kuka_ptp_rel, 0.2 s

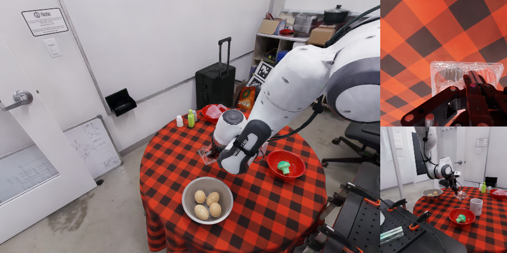R joints 19 56 -15 -106 7 179 28, 676 22 64, 32 -14 -94, 38 93 -1, 0. Camera 282 508 760, 59 -51 -63, -69 -72 -7

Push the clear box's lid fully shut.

PTP_REL {A1 -0.33, A2 -5.13, A3 0.37, A4 -2.21, A5 -0.16, A6 -4.94, A7 -0.84}
GRIP(40.0)
